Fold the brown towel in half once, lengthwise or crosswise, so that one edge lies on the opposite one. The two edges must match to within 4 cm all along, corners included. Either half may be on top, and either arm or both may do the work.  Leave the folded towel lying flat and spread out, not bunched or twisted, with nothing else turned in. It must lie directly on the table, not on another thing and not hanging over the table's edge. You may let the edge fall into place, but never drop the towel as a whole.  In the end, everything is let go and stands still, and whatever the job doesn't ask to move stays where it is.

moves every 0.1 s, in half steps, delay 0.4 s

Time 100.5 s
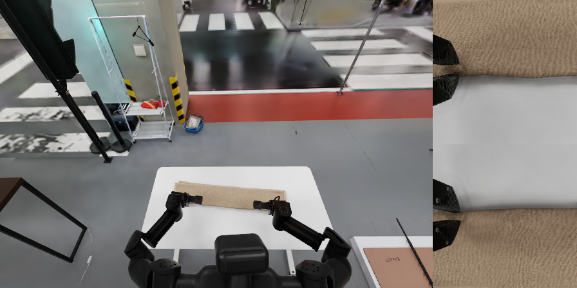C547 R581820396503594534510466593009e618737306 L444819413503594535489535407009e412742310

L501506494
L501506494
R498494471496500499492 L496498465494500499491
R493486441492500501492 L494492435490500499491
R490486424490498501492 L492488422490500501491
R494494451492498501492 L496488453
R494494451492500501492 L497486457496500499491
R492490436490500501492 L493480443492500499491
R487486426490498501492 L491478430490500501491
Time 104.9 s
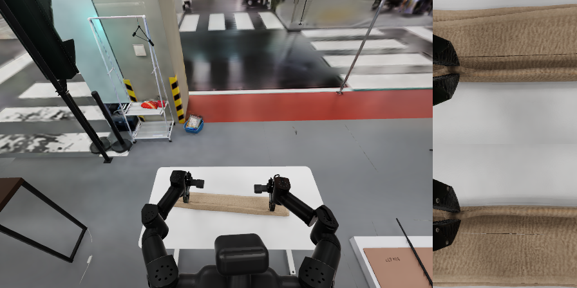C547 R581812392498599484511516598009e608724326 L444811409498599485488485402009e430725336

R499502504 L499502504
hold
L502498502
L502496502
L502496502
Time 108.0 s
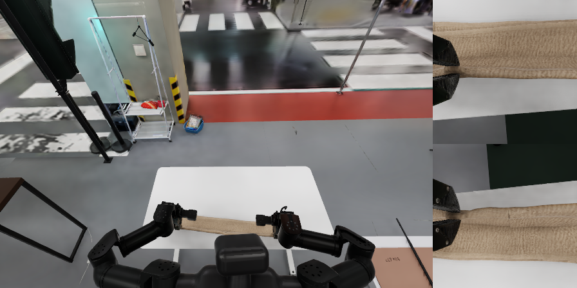C547 R576798348500600504511496599009e632720301 L438799363499600504489504401009e389715298

R500500486 L501498492
R501500492
hold
hold
hold
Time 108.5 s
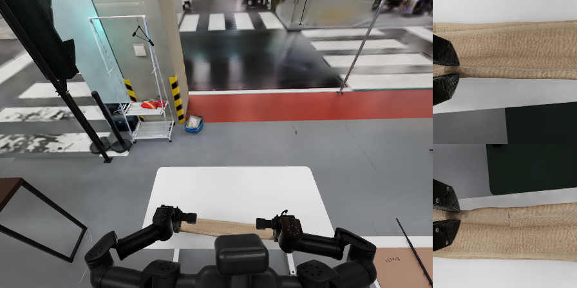C547 R575798345500600505511495599009e633720299 L438799360499600504488504401009e387714296

hold
hold
hold
hold
hold
R501490510496500499492 L501488510498500500492
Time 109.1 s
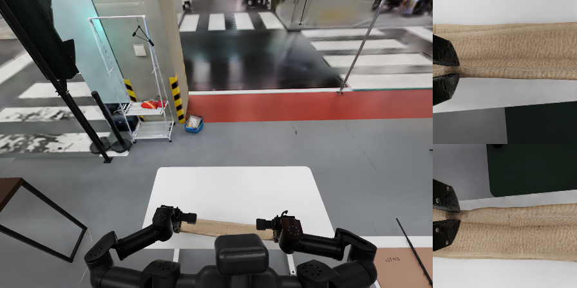C547 R576798344500600505511495599009e633720299 L438799360499600504488504401009e388714296

R501480520494500501492 L502474518494500499492
R504484545486500502492 L503478543486498502492
R505492557477500503492 L505490557477498503492
R509504574478502501492 L507506569477500503491
R506512575480502501492 L503516571477500503491
R507526571490502501492 L503530569488500502491
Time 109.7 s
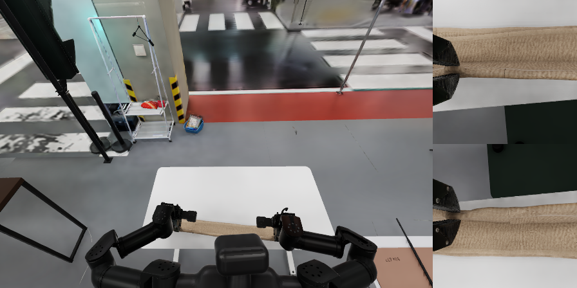C547 R576796346499600496510504599009e632719303 L439796362499600497489497401009e390716300

R507536567 L501538569
R502530545 L500530544e526498534
R503532541 L499532542e526494534
R502538545e477506525 L498536544
R505538541e477506525 L501536540
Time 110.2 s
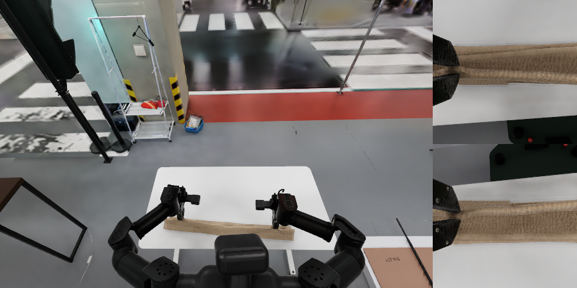C547 R578801363498599483511517598009e625720312 L441801378498598482488482402009e402723316

R505520527 L501522524
R501518522 L499518520
R501520522 L499522520
R502520518 L500522518
R502518514 L498516514
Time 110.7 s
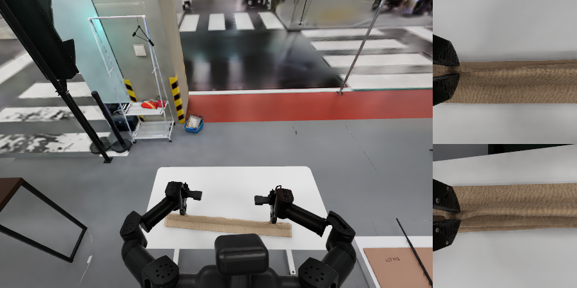C547 R579809372498598483511517598009e620722317 L442809387498598482489482402009e409724323

R500516512 L498512512e508492513
R501514510 L499512510e508490513
R499514508 L496510512
R501514508 L498510512
R501514508 L499510510
